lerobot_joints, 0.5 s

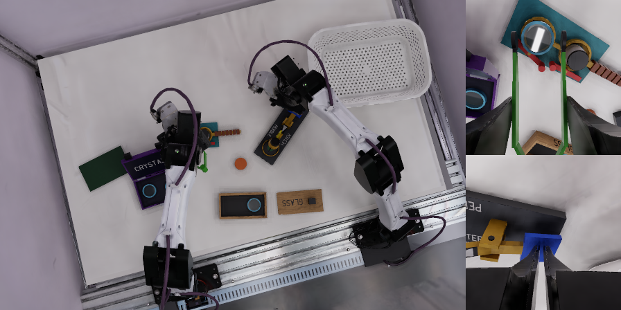R joints 23 131 113 -62 -6 -32, 420 -133 53, 11 14 -98, 82 -58 1, 0. L joints -20 107 86 -52 -13 -37, 376 189 103, 35 10 -93, 34 -94 3, 54. Camera 219 108 1322, 8 -2 -100, -26 -97 0
{"right_j1.pos": 22.6, "right_j2.pos": 131.3, "right_j3.pos": 112.7, "right_j4.pos": -62.3, "right_j5.pos": -5.6, "right_j6.pos": -31.7, "right_grip.pos": 0, "left_j1.pos": -20.1, "left_j2.pos": 107.4, "left_j3.pos": 86.4, "left_j4.pos": -52.1, "left_j5.pos": -13.4, "left_j6.pos": -37.5, "left_grip.pos": 63}

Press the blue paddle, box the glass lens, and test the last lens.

{"right_j1.pos": 22.6, "right_j2.pos": 131.3, "right_j3.pos": 112.7, "right_j4.pos": -62.3, "right_j5.pos": -5.6, "right_j6.pos": -31.7, "right_grip.pos": 0, "left_j1.pos": -20.2, "left_j2.pos": 108.6, "left_j3.pos": 86.1, "left_j4.pos": -52.1, "left_j5.pos": -13.2, "left_j6.pos": -37.0, "left_grip.pos": 59}
